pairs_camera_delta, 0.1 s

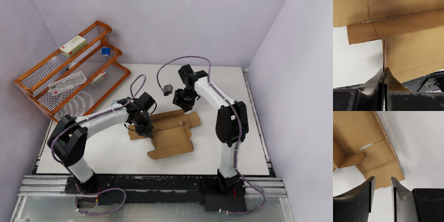R 97 -16 1034, -30 44 84, 19 -84 51, 25. L -76 115 961, 27 40 88, 93 -35 -12, 2. Camera 969, 5 -52 -85

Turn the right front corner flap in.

R: position x=-4 y=-6 z=+12 rotation rx=-0.7 ry=-7.5 rz=-9.5 grip=+4 | L: position x=+0 y=+0 z=+0 grip=-2
